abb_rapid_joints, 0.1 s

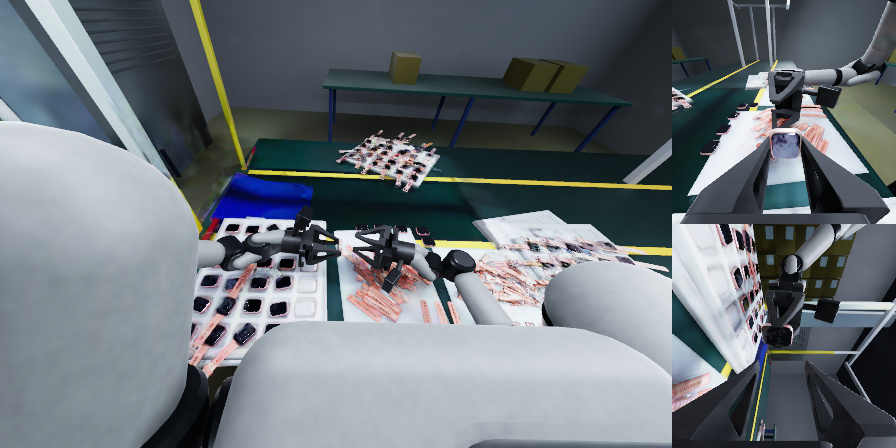R joints 14 30 -4 -117 -64 -66 -4, 412 -13 145, 23 97 0, 0 0 100, 56. L joints -43 56 -79 -92 50 -39 -48, 400 42 139, -1 -99 -13, -100 1 1, 36. Torso joints 526. Base. Camera 60 56 567, 70 -2 -71, 1 -100 4
T_ROB_R: MoveAbsJ [14.2,30.2,-3.5,-117.1,-64.5,-65.6,-3.9], vmax, fine, tool0;
T_ROB_R: g_MoveTo 56.0;
T_ROB_L: MoveAbsJ [-43.4,56.4,-79.4,-91.7,50.1,-38.7,-48.0], vmax, fine, tool0;
T_ROB_L: g_MoveTo 35.7;
Set_torso [526.3];
Set_base [0.0,0.0,0.0];

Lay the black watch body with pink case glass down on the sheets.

T_ROB_R: MoveAbsJ [14.2,30.1,-3.6,-117.2,-64.6,-65.6,-4.2], vmax, fine, tool0;
T_ROB_R: g_MoveTo 56.9;
T_ROB_L: MoveAbsJ [-41.6,55.4,-78.1,-90.3,51.3,-40.5,-49.5], vmax, fine, tool0;
T_ROB_L: g_MoveTo 24.8;
Set_base [-0.1,0.1,0.0];
